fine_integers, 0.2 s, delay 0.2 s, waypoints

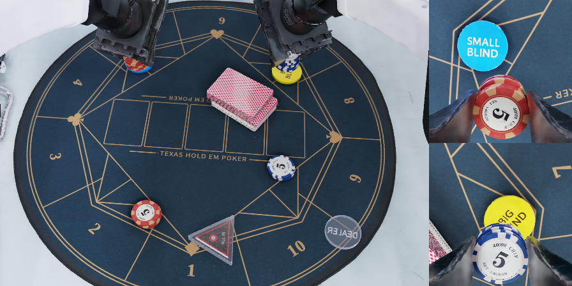R 507 -75 56, 48 23 -85, 41 -91 -1, 39. L 491 162 64, 55 -17 -82, -31 -95 -1, 39. Camera -127 16 731, 56 2 -83, 4 -100 0
50683,-7492,5590,-28403,-6068,-8098,3948,49099,16157,6399,28792,-4645,9094,3949

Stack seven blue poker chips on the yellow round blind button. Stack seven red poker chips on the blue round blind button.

51770,-7833,5193,-27944,-6106,-8801,0,52301,16809,7133,28957,-3943,9293,0
